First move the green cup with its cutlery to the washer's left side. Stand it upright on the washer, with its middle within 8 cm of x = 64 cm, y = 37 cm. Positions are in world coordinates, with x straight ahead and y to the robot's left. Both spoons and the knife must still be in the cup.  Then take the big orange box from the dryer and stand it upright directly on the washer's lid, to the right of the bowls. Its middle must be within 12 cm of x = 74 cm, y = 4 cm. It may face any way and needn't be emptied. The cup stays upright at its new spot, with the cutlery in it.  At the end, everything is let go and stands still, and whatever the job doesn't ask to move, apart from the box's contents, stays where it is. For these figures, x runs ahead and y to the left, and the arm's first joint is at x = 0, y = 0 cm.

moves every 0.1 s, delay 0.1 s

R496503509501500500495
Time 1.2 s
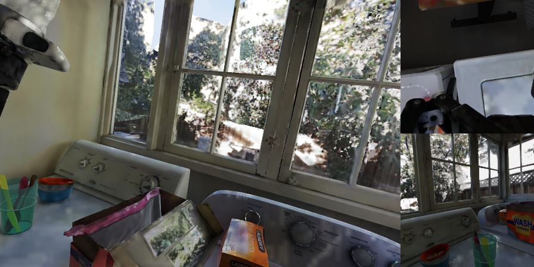C506 R415534316493596472413508550088e360454233

R493506518502500500495
R484513538505500499485
R478519555507501499489
R471524569510502498478
R469527577512503498487
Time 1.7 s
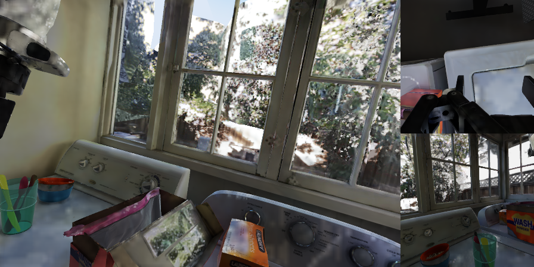C506 R409539329494597478413506549071e361454237

R469528581513503498475
R469527582514503498485
R470526580513503498478
R471524578513503499486
R474521569510503499493
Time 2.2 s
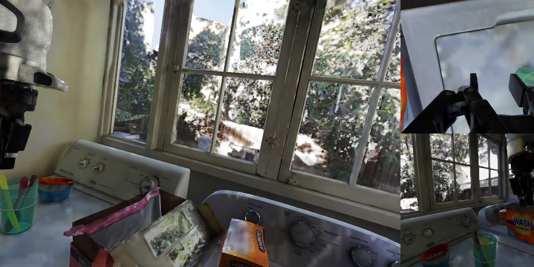C506 R397550358498600495413500550037e363456248

R478518561508503500500
R485512547506502500500
R490508536504502500500
R495503523503502500500
R498500514
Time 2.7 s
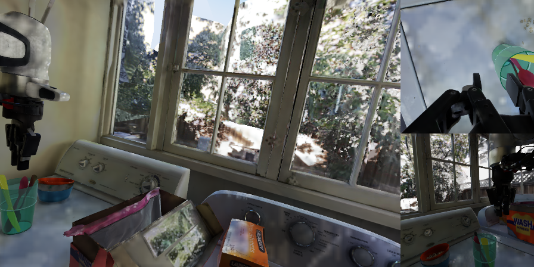C506 R390556373498600502414497550037e366458258

R500498508
R500497506
R500497505
R500498505
R500499504
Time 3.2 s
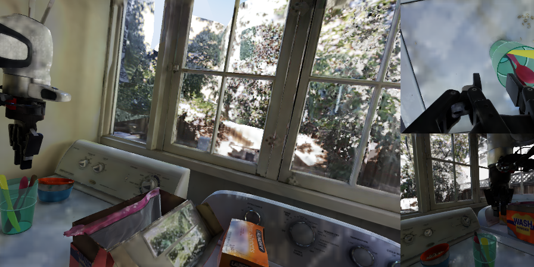C506 R390555375498600503414497551037e366458259

R500500503
hold
hold
hold
hold
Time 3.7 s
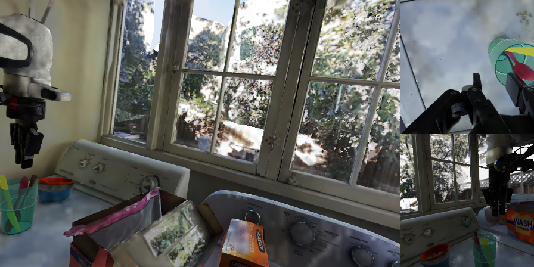C506 R390555376498600504414496552037e366458259

hold
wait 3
R497506505
R494513511
R491530516
R490544520
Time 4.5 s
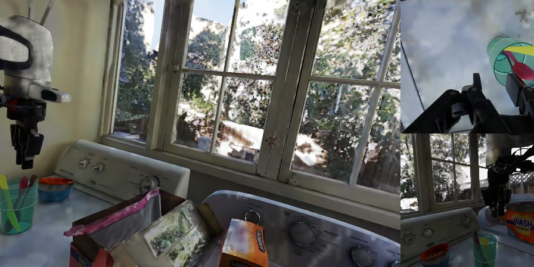C506 R389557377498600504414496551037e366459261

R493552516
R496554510
R498545505
R499536500
R499526498
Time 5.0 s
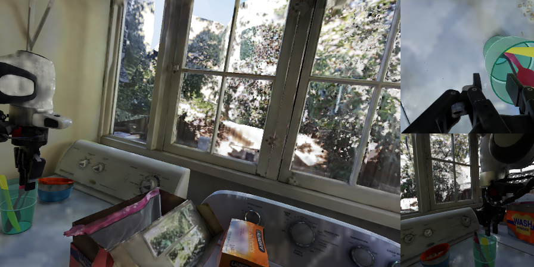C506 R387576383497600504414495552037e369463271

R499520496
R498512495500500499463
R498507495500500499463
R499503495500500498467
R499502495500500498476
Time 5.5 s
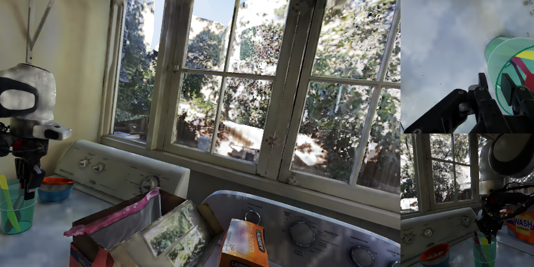C506 R387581383497600504415495552020e370465273

R499501494500500498485
R499502494500500499495
R499501494
R499501494
R499501494
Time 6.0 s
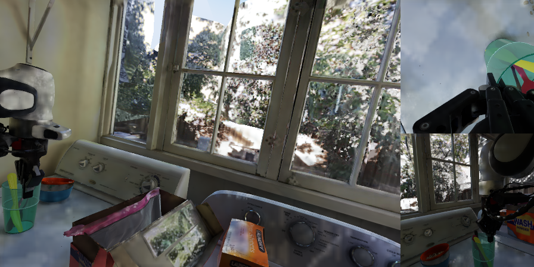C506 R387581383498600505414496552004e370465273

R499501494
R500501495
R500501496
R501501497
R501494498
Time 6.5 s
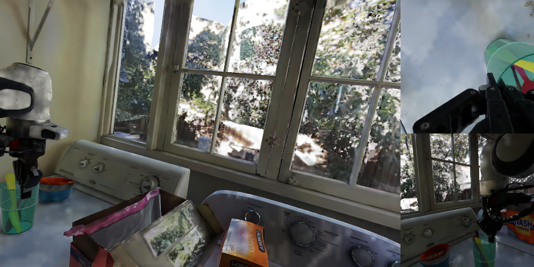C506 R387581382498600505414496552004e370464272

R501487498
R499476500
R497465502
R495462504
R494464506
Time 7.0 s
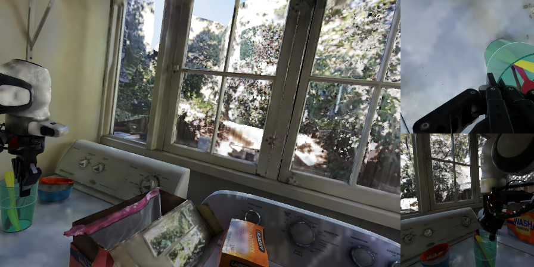C506 R387578382498600505414496552004e369463271

R495473507
R497482507
R499488506
R500490506
R500490506
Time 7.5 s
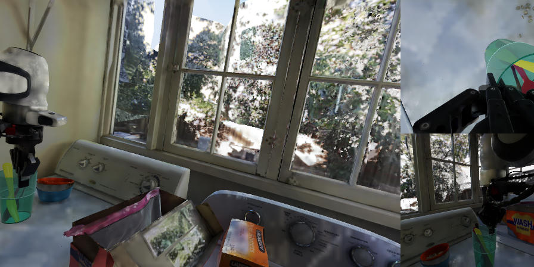C506 R385572381499600505414497552004e368462268

R500491507
R499494506
R499498504
R499501503
R499503502
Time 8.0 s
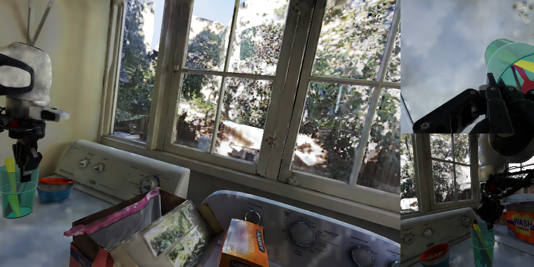C506 R386569383498600504415496552004e368462268

R499503501
R499502501
hold
hold
hold
